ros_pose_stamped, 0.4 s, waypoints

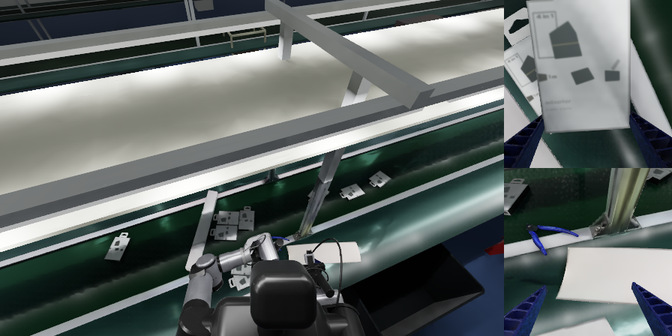R 336 -216 88, 80 12 -59, 14 -99 -2, 103. L 319 38 57, 3 25 -97, 99 -11 0, 95. Camera -50 38 1284, 65 0 -76, -2 -100 -2
right_pose: {position: {x: 0.3364, y: -0.2156, z: 0.0880}, orientation: {x: -0.889, y: -0.058, z: -0.452, w: 0.040}}
right_gripper: {position: 0.1034}
left_pose: {position: {x: 0.3192, y: 0.0379, z: 0.0572}, orientation: {x: -0.740, y: -0.661, z: -0.097, w: 0.085}}
left_gripper: {position: 0.0952}

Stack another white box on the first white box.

left_pose: {position: {x: 0.3008, y: 0.0312, z: 0.0535}, orientation: {x: -0.629, y: -0.766, z: -0.082, w: 0.100}}
left_gripper: {position: 0.0883}
